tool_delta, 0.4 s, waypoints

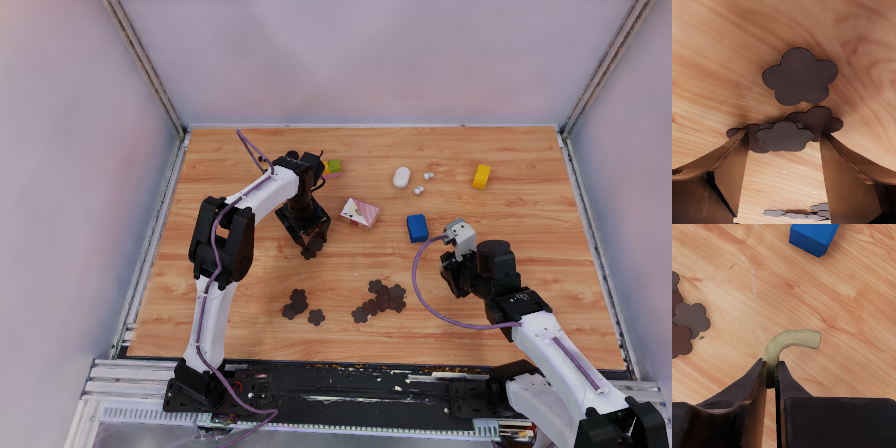R 197 879 393, -40 61 68, 85 -2 52, 9. L -113 956 528, -1 100 2, 83 0 56, 52. Camera 973, -5 86 51, 100 5 0

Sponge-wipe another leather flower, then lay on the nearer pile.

R500500500500500500491 L497501477500500502500
